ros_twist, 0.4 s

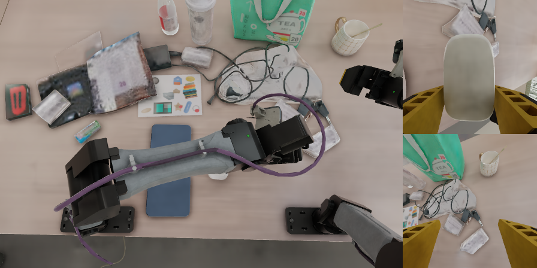R 315 -373 209, 67 9 -74, -12 -96 -24, 92. L 171 -171 129, 24 -47 -85, -5 -88 47, 68. Camera -1 5 752, 32 2 -95, 1 -100 -2

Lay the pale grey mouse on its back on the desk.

right_twist: {linear: {x: 0.001, y: 0.002, z: 0.000}, angular: {x: 0.02, y: 0.00, z: 0.01}}
right_gripper: {position: 0.093}
left_twist: {linear: {x: -0.032, y: -0.036, z: -0.093}, angular: {x: 0.79, y: 0.00, z: 0.04}}
left_gripper: {position: 0.052}
